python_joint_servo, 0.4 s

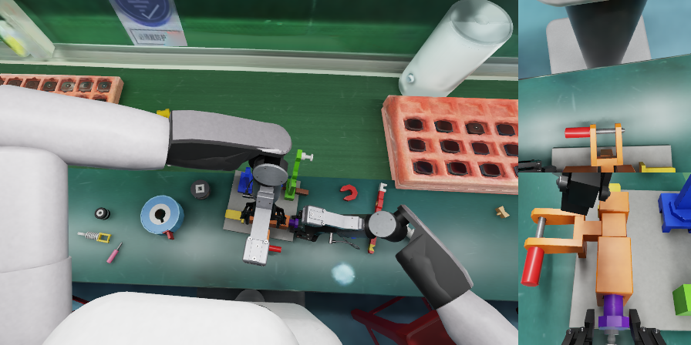R joints -15 58 -20 -111 12 10 50, 264 -134 46, 9 71 -70, 99 -13 0, 34. L joints -104 6 119 -96 -20 -20 -66, 251 -37 154, -26 3 -97, 13 99 -1, 69. Camera 142 -32 841, 33 1 -94, 4 -100 0
right.servo_j([-0.254, 1.016, -0.346, -1.929, 0.208, 0.172, 0.880])
right.gripper.move(0.034)
left.servo_j([-1.812, 0.105, 2.071, -1.672, -0.351, -0.348, -1.150])
left.gripper.move(0.069)

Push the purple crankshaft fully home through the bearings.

right.servo_j([-0.269, 1.032, -0.332, -1.924, 0.220, 0.155, 0.879])
right.gripper.move(0.033)
